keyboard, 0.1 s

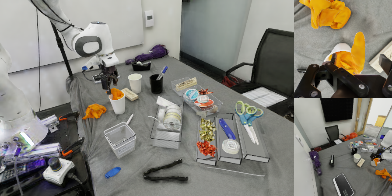R -220 481 803, -1 100 2, 23 -1 97, 86. Camera 606, -4 56 83, 100 6 0

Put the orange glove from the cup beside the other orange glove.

> x41
